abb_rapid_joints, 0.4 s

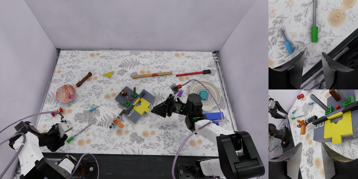R joints 12 89 30 41 -58 31, 285 -85 137, 32 93 -17, 62 -34 -71, 38. L joints 50 67 38 -65 26 99, 127 390 62, 30 -33 -90, -74 -68 0, 35. Camera -5 10 909, 46 2 -89, 2 -100 0
T_ROB_R: MoveAbsJ [12.2,89.2,29.7,40.9,-57.5,30.8], vmax, fine, tool0;
T_ROB_R: g_MoveTo 37.9;
T_ROB_L: MoveAbsJ [49.9,67.1,38.1,-65.2,25.6,98.5], vmax, fine, tool0;
T_ROB_L: g_MoveTo 34.8;

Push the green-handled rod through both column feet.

T_ROB_R: g_MoveTo 37.7;
T_ROB_L: MoveAbsJ [50.3,66.2,36.4,-64.5,27.5,99.8], vmax, fine, tool0;
T_ROB_L: g_MoveTo 35.8;
